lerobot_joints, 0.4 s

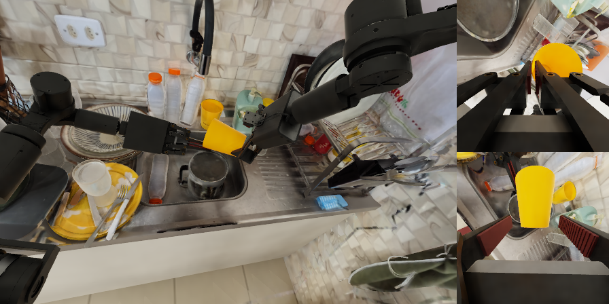R joints 38 83 125 75 -66 32 21, 526 -15 343, 53 10 -84, 77 -46 44, 84. L joints 34 85 -102 -43 -83 81 -46, 565 67 272, -6 -96 -26, 60 -24 76, 5. Camera 161 179 721, 62 -29 -73, -20 -96 21
{"right_j1.pos": 37.9, "right_j2.pos": 83.2, "right_j3.pos": 124.6, "right_j4.pos": 75.1, "right_j5.pos": -65.5, "right_j6.pos": 32.1, "right_j7.pos": 20.7, "right_grip.pos": 98, "left_j1.pos": 34.3, "left_j2.pos": 85.1, "left_j3.pos": -101.6, "left_j4.pos": -43.4, "left_j5.pos": -83.1, "left_j6.pos": 81.2, "left_j7.pos": -45.6, "left_grip.pos": 6}

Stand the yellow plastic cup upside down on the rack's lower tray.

{"right_j1.pos": 38.0, "right_j2.pos": 83.0, "right_j3.pos": 124.5, "right_j4.pos": 75.5, "right_j5.pos": -65.5, "right_j6.pos": 31.4, "right_j7.pos": 20.3, "right_grip.pos": 100, "left_j1.pos": 34.2, "left_j2.pos": 85.4, "left_j3.pos": -102.3, "left_j4.pos": -42.1, "left_j5.pos": -83.7, "left_j6.pos": 81.6, "left_j7.pos": -45.0, "left_grip.pos": 0}
